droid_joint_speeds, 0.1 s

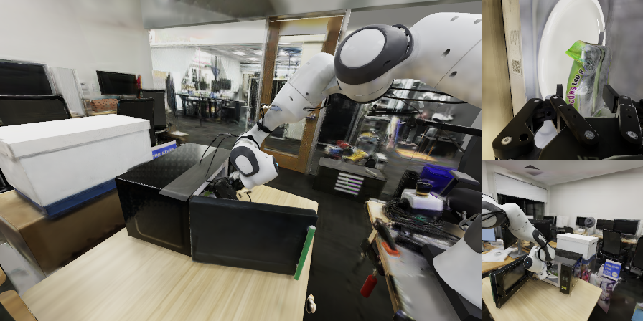R joints -24 67 19 -83 140 162 -83, 743 -76 105, 77 18 -61, 59 14 79, 59. Camera 360 421 561, 38 -84 -40, -89 -44 8

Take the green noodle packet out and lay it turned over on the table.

[-0.01, -0.01, 0.01, -0.01, 0.00, 0.01, -0.01, 0.34]
